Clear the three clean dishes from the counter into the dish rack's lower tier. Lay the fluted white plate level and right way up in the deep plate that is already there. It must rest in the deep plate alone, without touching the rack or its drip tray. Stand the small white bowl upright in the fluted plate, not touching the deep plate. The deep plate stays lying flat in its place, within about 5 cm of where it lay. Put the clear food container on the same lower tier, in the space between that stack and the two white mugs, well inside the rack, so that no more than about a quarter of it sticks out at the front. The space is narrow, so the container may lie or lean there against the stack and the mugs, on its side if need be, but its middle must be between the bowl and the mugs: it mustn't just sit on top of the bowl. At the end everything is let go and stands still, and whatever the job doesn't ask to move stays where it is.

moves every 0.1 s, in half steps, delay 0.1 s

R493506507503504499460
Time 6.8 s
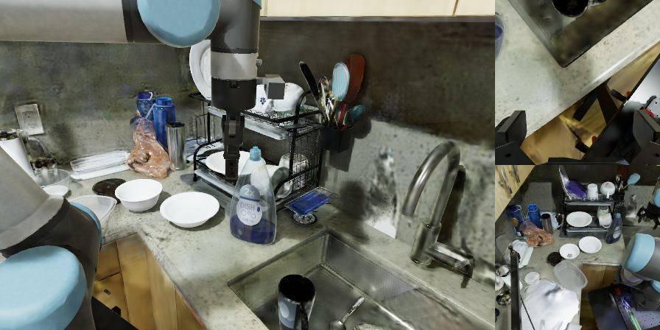C523 R495558379500600500501500400085

R488512514504506498460
R469528534512516494460
R451544553518524491490
R426566578527538485460
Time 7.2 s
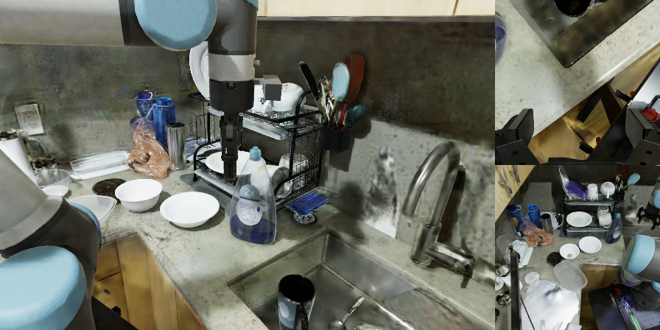C523 R494560381501600502498502400066

R407582599534546482472
R398590609538552480485
R393594613541554480485
R393594613540554481493
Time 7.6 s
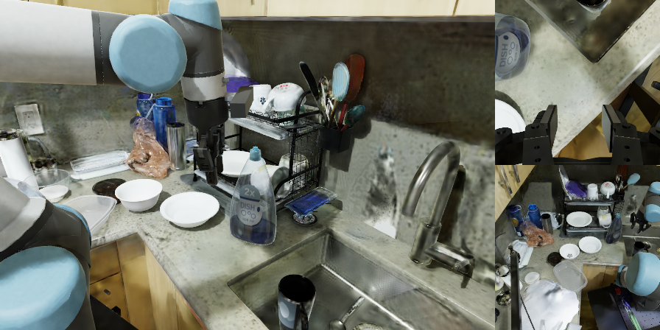C523 R484568391510599514481515403034

R393592608540552481500
R395590605539550483500
R399588600537550482500
R400586599537548482500
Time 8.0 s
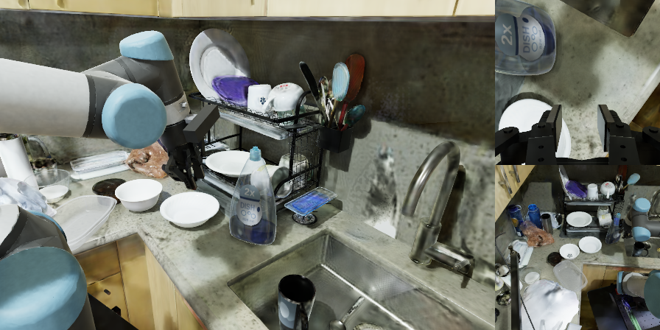C523 R472579405523594526463533413030

R401586597537548482500
R398588597537550482500
R397590599537550482500
R393596601537550482500
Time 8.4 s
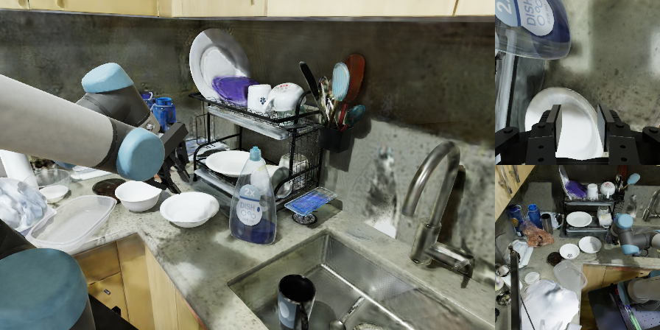C523 R461588418537587534450549428030

R391602605538552480500
R394608600534546482500
R401614594533542484500
R416610578525530488500
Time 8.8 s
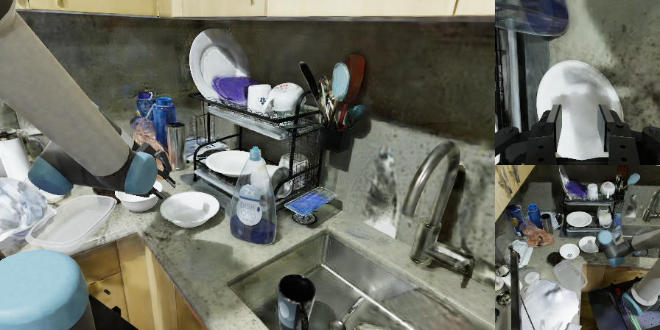C523 R449600431551578537441562448030

R432606563517520493500
R450586543511512495500
R465568529504506498500
R479546517
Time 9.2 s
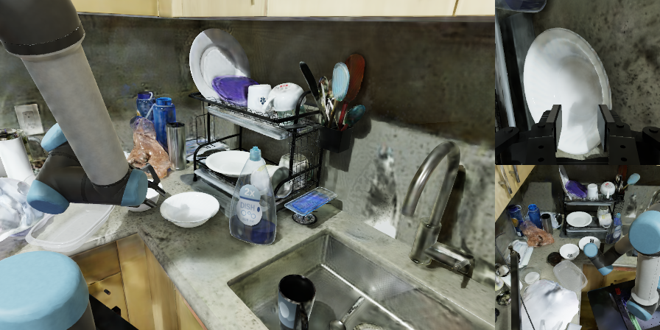C523 R441612439557573538439569460030

R487528508
R493516503
R497510501
R498506499
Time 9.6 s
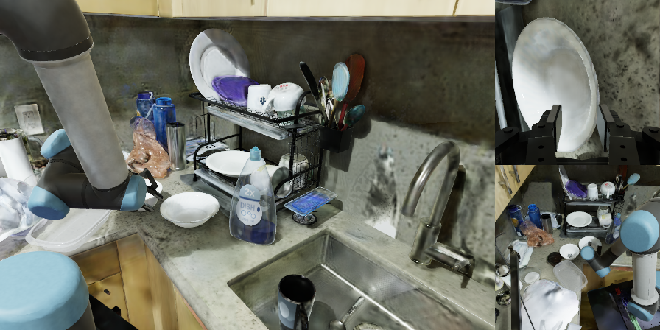C523 R439616441558572538439569461030

R498504499
R498504499
hold
hold
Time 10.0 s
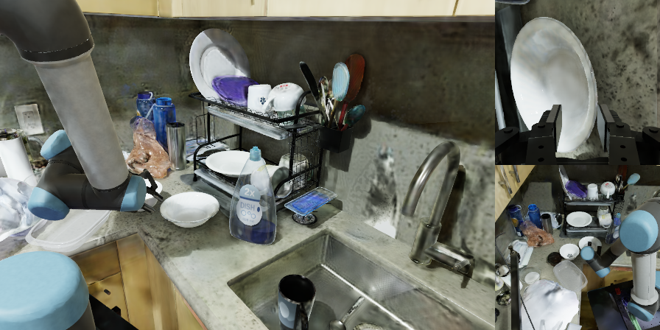C523 R439617441558572537439569461030

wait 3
R503510502
R505520503
R513542509
R520560514
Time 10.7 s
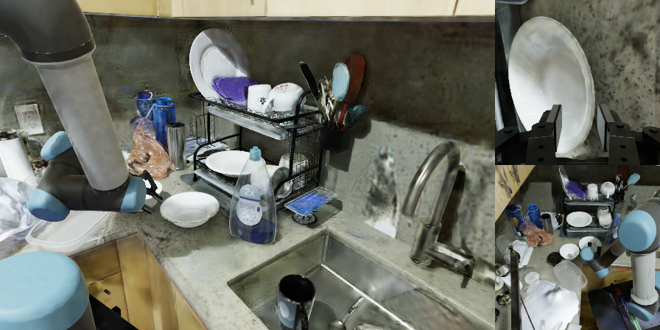C523 R439618441558572537439569461030

R528566519
R534566521
R532554520
R529544518
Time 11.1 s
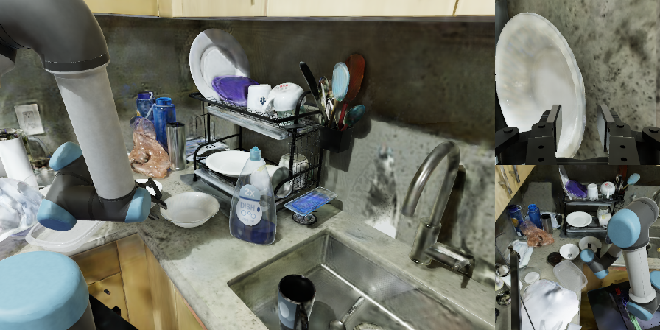C523 R441625443558572537439569461030

R523530513500500500470
R516518509500500500470
R511510505500500500470
R508506503
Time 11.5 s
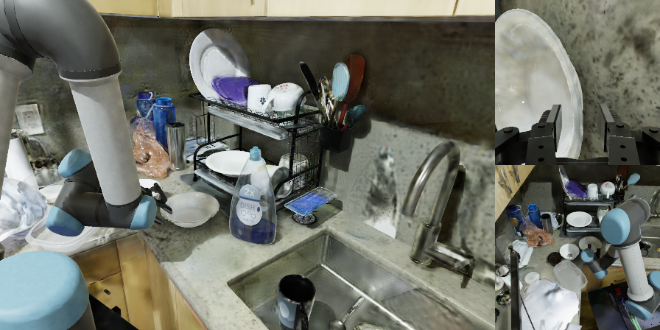C523 R444629445558572538439569461024

R504502501500500500481
R503502499500500500491
R503504499500500500491
R503504499500500500491
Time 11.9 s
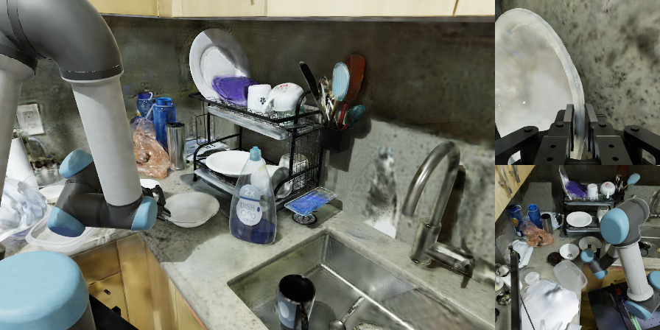C523 R444629445558572538439569461009

R503504499
R501504498
R501504498
R502504497
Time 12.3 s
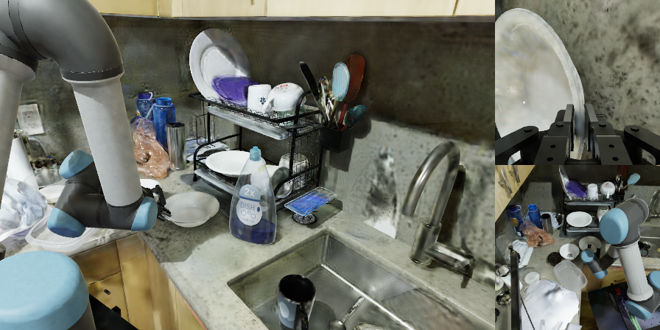C523 R444629445558572538440570461009

R501504498
R501504498
R502504497
R502490497
R502478497
R502440497
R501404498
R506358512
R513322524
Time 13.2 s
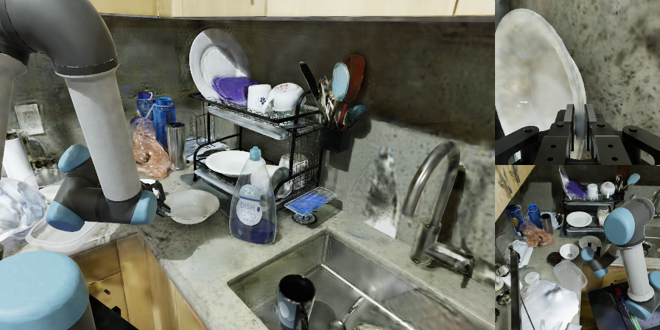C523 R444622445558572538439569461008

R533316564499500502491
R550322600
R572364642498500503491
R586404674497500505491
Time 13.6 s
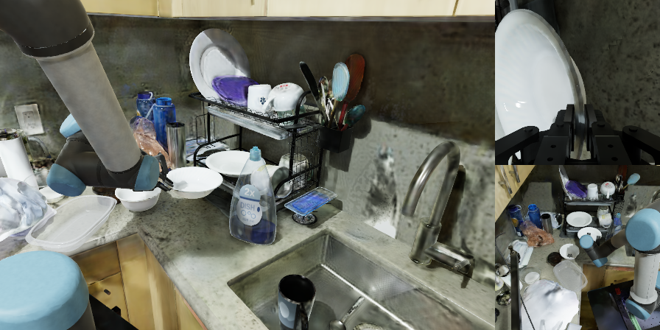C523 R447604452558573537439569460008

R595442685
R601468687
R602488673499500504491
R601500660
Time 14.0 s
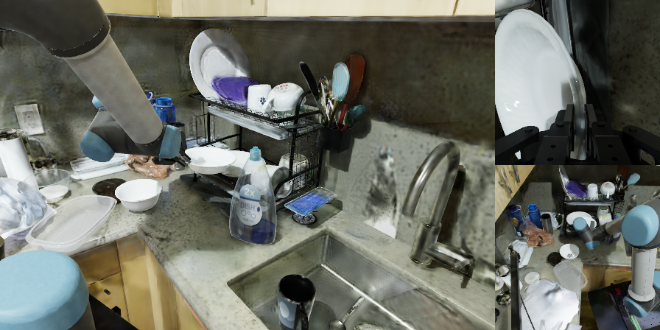C523 R458596473556574536438567459008

R594508638498500503491
R588512622
R572512593
R556510570
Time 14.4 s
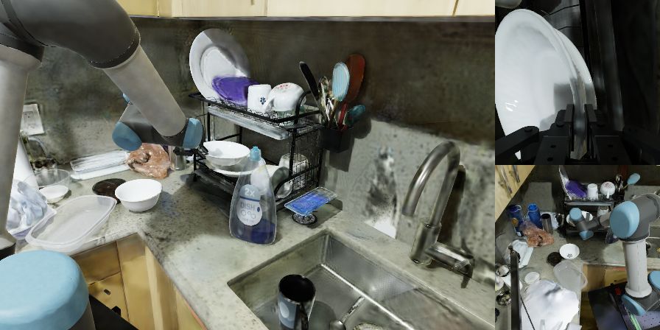C523 R469596491555575536437566459008

R538506543
R523502526
R515500513
R508498506
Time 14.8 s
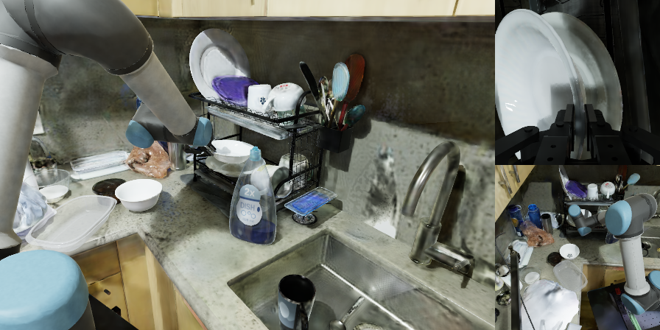C523 R474597497555575535437566458008

R505498503
R504498501
R504498501
hold
hold
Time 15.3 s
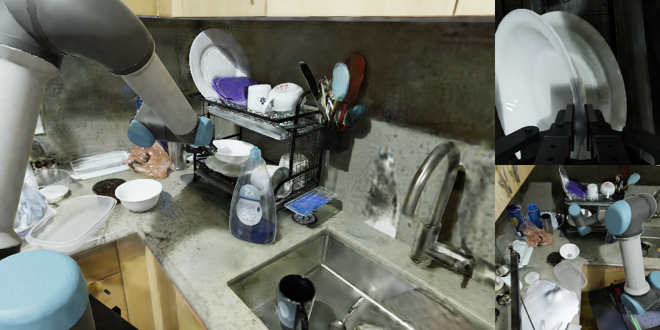C523 R474597498555575535437566458008

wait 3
R502508508
R504514515
R511530530
R515542542
R516550543
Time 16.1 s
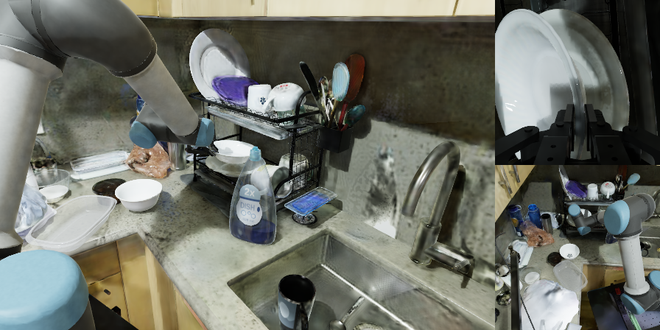C523 R475599499555576535437566458008

R516552540
R512546532
R510540524
R506528516
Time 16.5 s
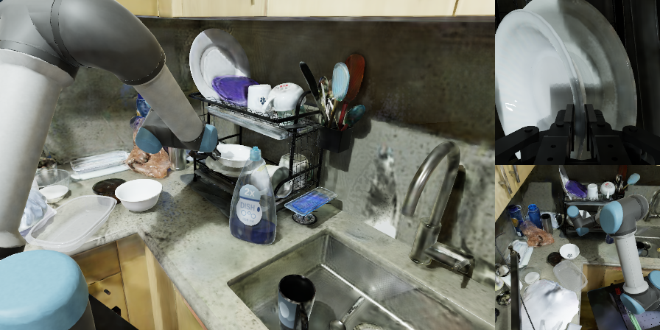C523 R477605504555576535437566458008

R503518509
R503510507500502500514
R502504504500502500507
R503500502500502500515
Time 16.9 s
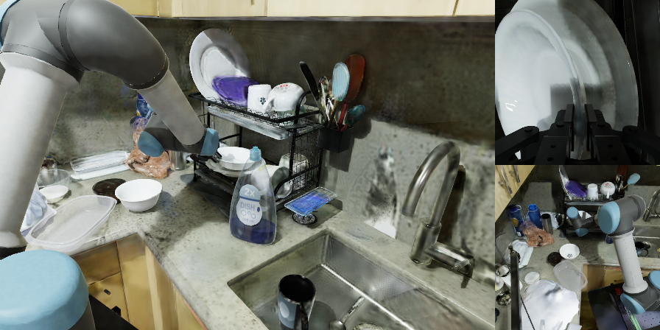C523 R478607505555576535437566458008

R503496502498500499515
R503496499498500499510
R501498498498500499506
hold
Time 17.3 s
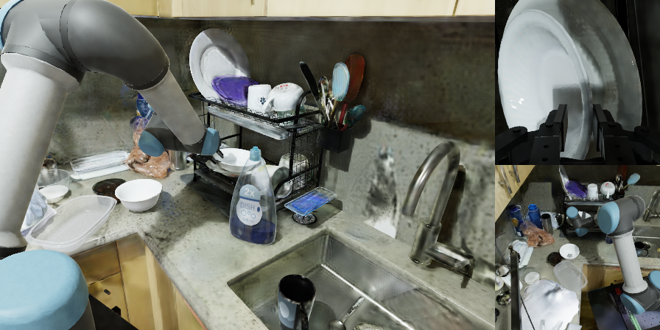C523 R478607506556575535437566459022

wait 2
R495492494
R487482491
R470464479
R454448468
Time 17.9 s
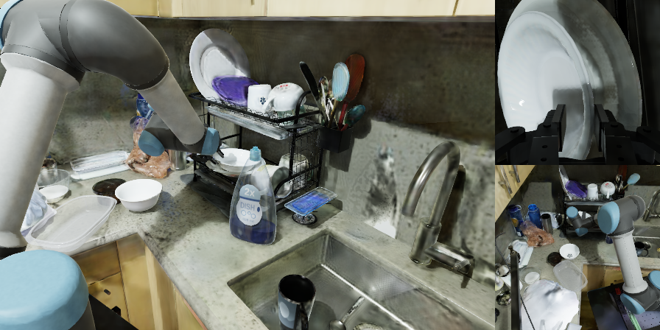C523 R478607505556576534437566458023

R429432441
R408424419
R383424392498490503512
R362428373497482505512
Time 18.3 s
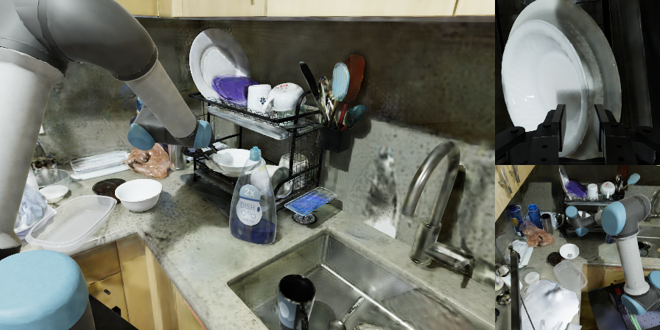C523 R471600500556576534437565458023

R347452360489460509512
R335476352484440513512
R331500351479420517500
R328518352476406520500
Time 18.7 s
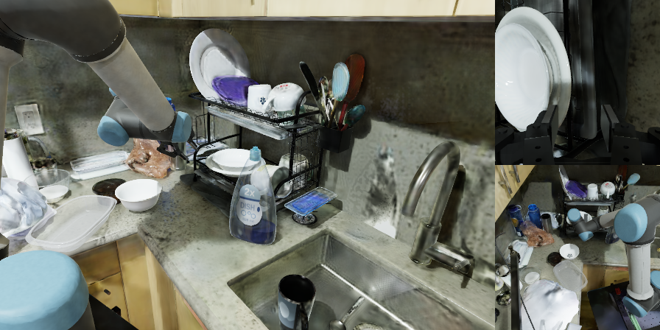C523 R454594484548579538441561447035

R328530354474400521500
R327538356474396521500
R339550367476406520500
R351558375480416518500
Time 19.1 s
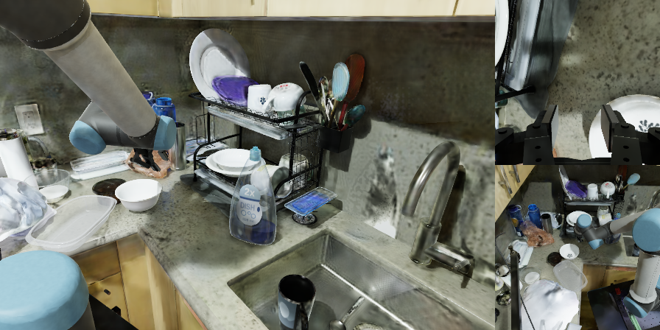C523 R434598467525587543463550421035

R378566396485438514500
R401570414490458510500
R428560438494476505500
R449548457498486503500
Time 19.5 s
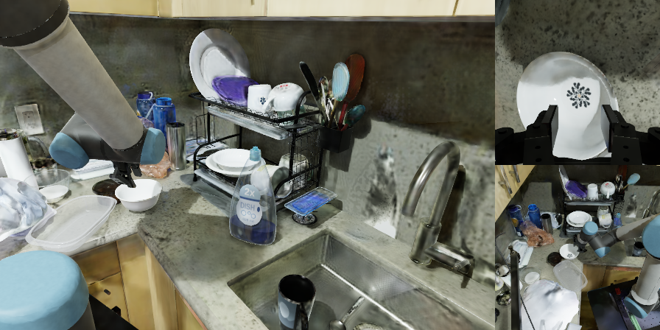C523 R419606454507591541485542410035

R468532473499492502500
R480520484
R487512491
R492506494
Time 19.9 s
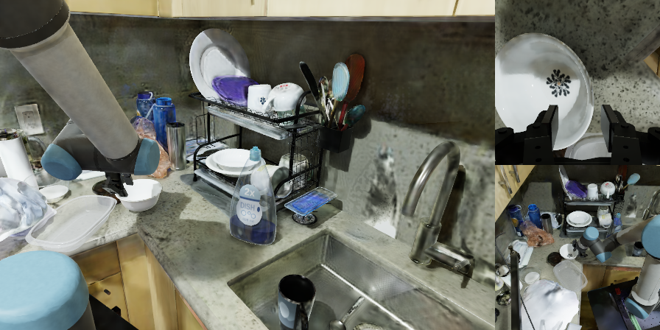C523 R415610450505591541488541410035

R493504495
R495502497
R495502497
R498500499
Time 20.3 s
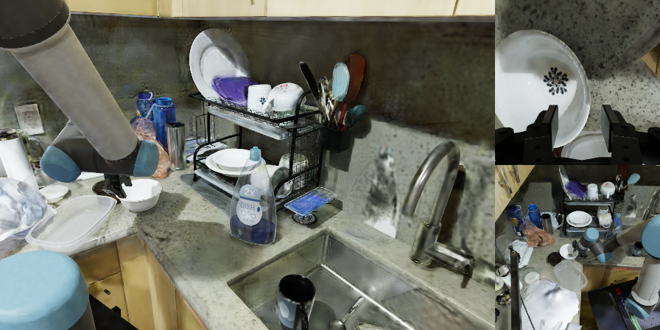C523 R414611450505591541488541409035

hold
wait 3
R501510503
R502520504
R503544509
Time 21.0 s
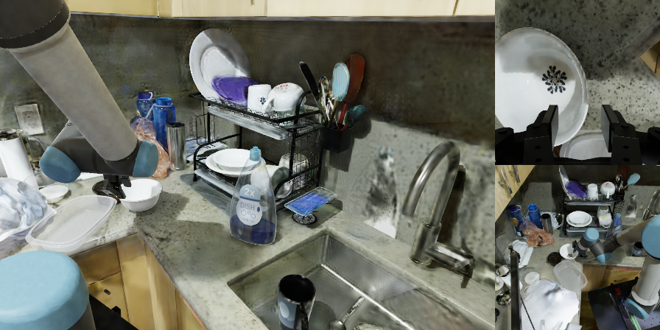C523 R414611450504591541489541409035

R505564513
R507574517
R507576522
R506566519
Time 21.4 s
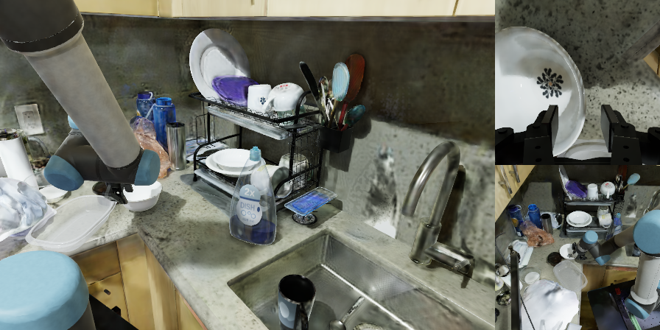C523 R414617451504591541489541409035

R505554518
R504536515502502501464
R505522511502502501464
R504512508503502499464
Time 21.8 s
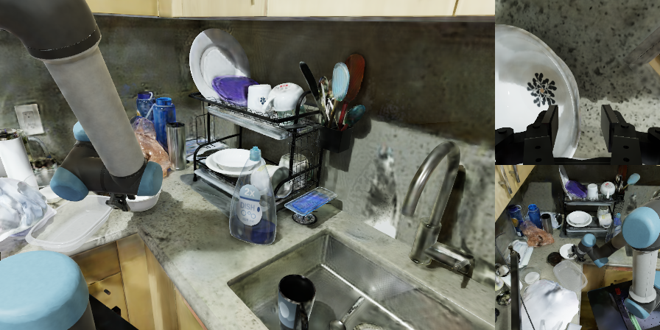C523 R415624453504591541489541409035

R504506505
R504504505500500500476
R503502502500500500491
R503504499498500499492
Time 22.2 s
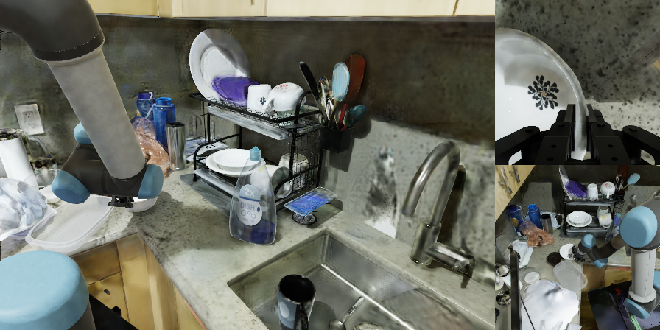C523 R415625454504591542488542410008

R503504499498500499492
R503504499
R501504498
R501504498
R501504498
R501504498
R501504498
R501504498
R502494497
R501482496
R502452497
R503422499500502500493
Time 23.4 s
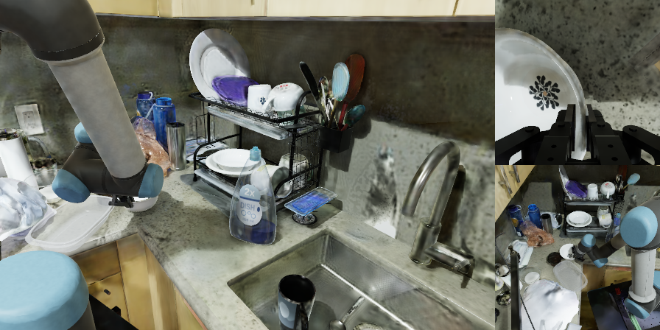C523 R415625454505591541489541410007

R523384516503514499493
R543356532507528497493
R582354561511552495493
R613362586514572490493
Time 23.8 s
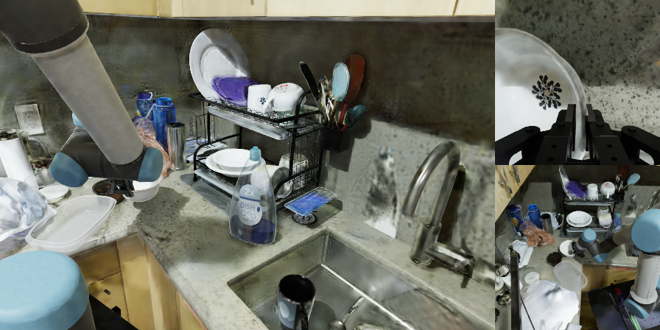C523 R417613455507591541484542410007

R640378604517586490493
R658392617520596489493
R661412619520592489493
R659430618517586490493
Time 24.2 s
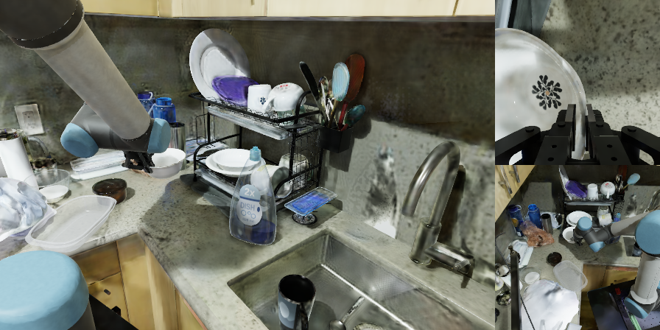C523 R432599467524588541458548423007

R648450613514572490493
R640464607513560492493
R631478603509548494493
R626488599508538496493
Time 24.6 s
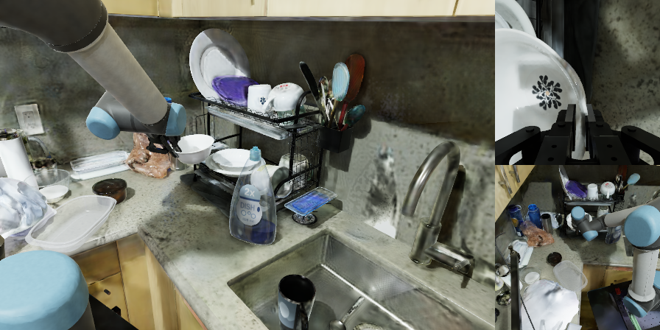C523 R449592480540584537439554442007

R613496590505530496493
R602500581505522496493
R580502563504516498493
R562502548502512497493
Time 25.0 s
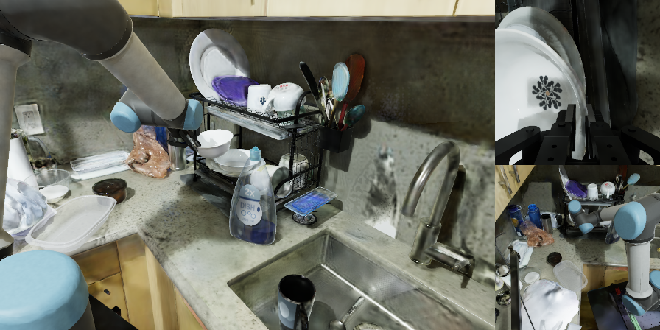C523 R463591492546583533432556453007

R543502530501508498493
R526500518
R516500509
R511498505
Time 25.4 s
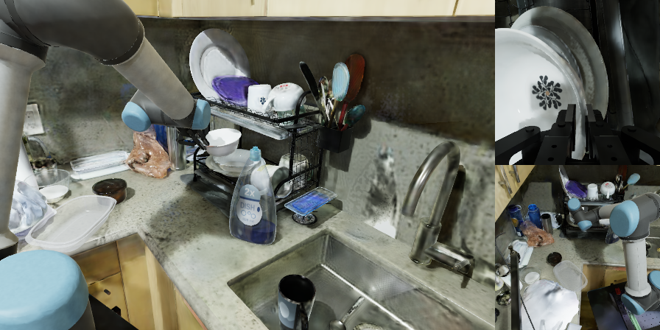C523 R468592496547582532431557455007

R508498503
R506498502
R504498501
hold
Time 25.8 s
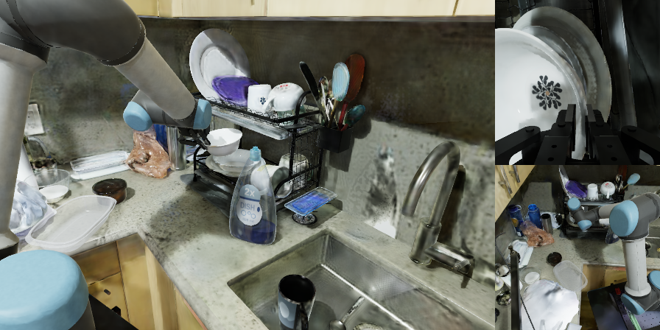C523 R469592497548582532431557456007

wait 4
R505506506
R511512512501500498493
R523526526502500497493
R535536537503500495493
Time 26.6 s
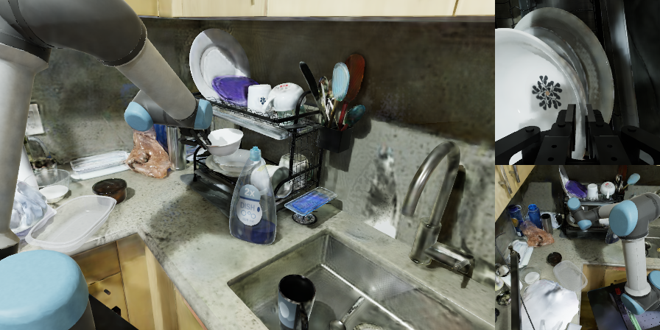C523 R470592497548582532431558456007

R544546545505500493493
R550552551506500492493
R545554548505500493493
R541556543505500493493
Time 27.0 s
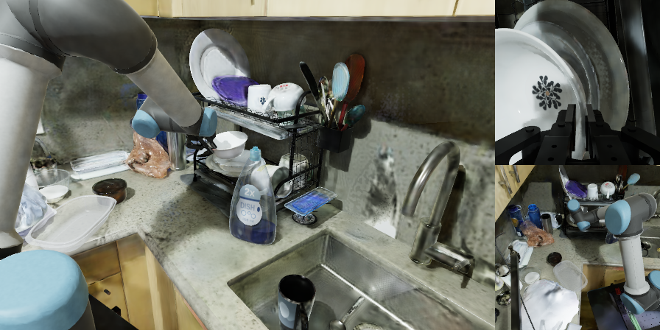C523 R474597502550580533432560457007

R524552539
R511548537
R490534539
R475522543
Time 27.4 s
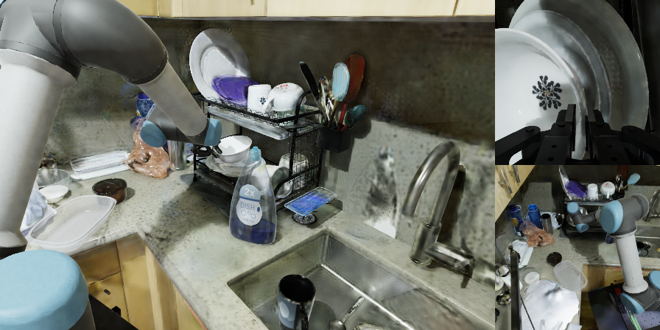C523 R478604507552579534433562458007

R467512540
R465506537
R477502518
R493500503
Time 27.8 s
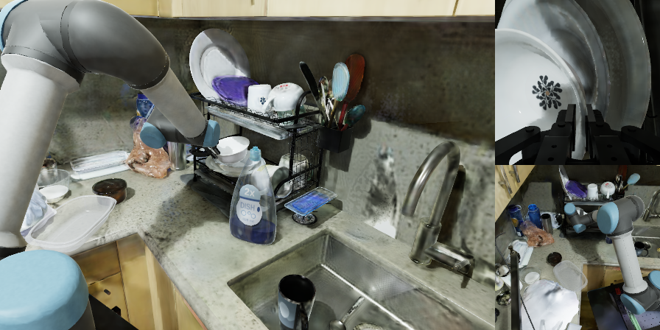C523 R476606511552578534434562458007

R505498489
R514498480
R513496482
R509494487
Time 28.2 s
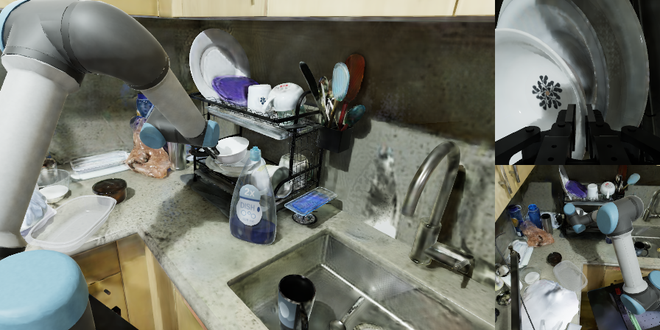C523 R476606511552578534434562458007

R507490493502498501514
R506488499502498501510
R506486502502498501519
R507486505502500501519
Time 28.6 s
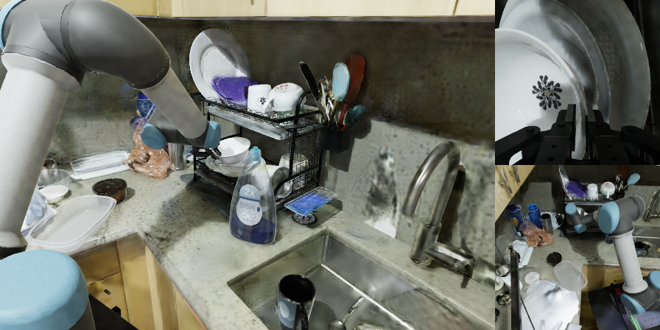C523 R477606510552579534434562458010

R504488505500500500513
R502490504500500500508
R499492504
R501494503
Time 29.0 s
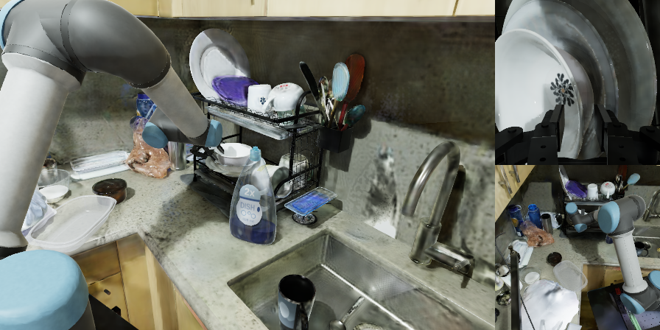C523 R478605510551579534434562458026

R499494502
R499494502
R499496502
R499496502
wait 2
